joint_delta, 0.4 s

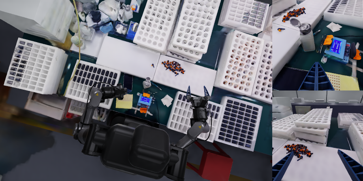R joints 7 -12 -30 -120 113 -51 42, 435 -322 225, 93 25 -26, 26 -96 1, 101. L joints 11 27 5 -116 -98 -72 -20, 285 131 115, 33 -79 -52, -92 -39 0, 0. Camera 245 76 1287, 5 1 -100, 27 -96 1

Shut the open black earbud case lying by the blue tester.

L459521376558518493597500
